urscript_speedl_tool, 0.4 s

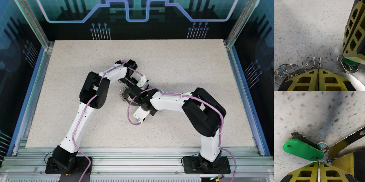R 62 923 462, 12 88 47, -80 -20 57, 3. L 56 936 513, 78 43 -47, -51 -1 -86, 3. Camera 953, -1 86 50, 100 1 0

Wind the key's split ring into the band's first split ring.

speedl(in_tool([-0.003, 0.003, 0.000, -0.01, -0.01, 0.01]), a=5) # right
rq_move(255) # right
speedl(in_tool([0.000, 0.000, 0.000, 0.00, 0.00, 0.00]), a=5) # left
rq_move(255) # left
